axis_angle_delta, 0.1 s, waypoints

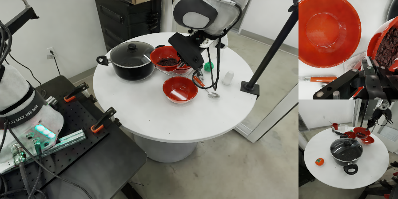R 554 -162 161, 8 43 -90, 5 90 43, 3. Camera 62 -456 574, 46 47 -76, 69 -73 -3

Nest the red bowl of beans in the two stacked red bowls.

position: 9.2 -1.0 -1.0; rotation: 0.04 1.00 0.00 2.8; gripper: 0.0
